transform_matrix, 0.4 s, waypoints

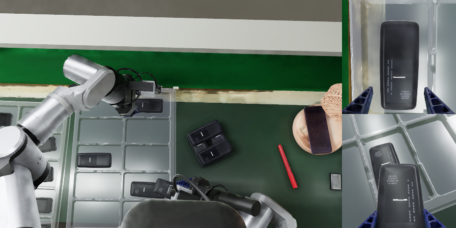R 169 -18 82, 22 69 -69, 95 -30 0, 47. L 444 103 42, 0 -38 -92, -100 -1 0, 57. Camera 154 -9 1125, 23 1 -97, 2 -100 0
right matrix: 0.212 0.953 0.217 0.169 0.660 -0.303 0.687 -0.018 0.720 -0.003 -0.694 0.082; gripper: 0.047
left matrix: 0.008 -1.000 0.003 0.444 -0.925 -0.008 -0.381 0.103 0.381 0.000 -0.925 0.042; gripper: 0.057

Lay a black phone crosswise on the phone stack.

right matrix: 0.497 0.700 0.512 0.257 0.487 -0.714 0.504 -0.112 0.718 -0.001 -0.696 0.084; gripper: 0.036
left matrix: 0.008 -1.000 0.004 0.444 -0.925 -0.008 -0.381 0.103 0.381 0.000 -0.925 0.042
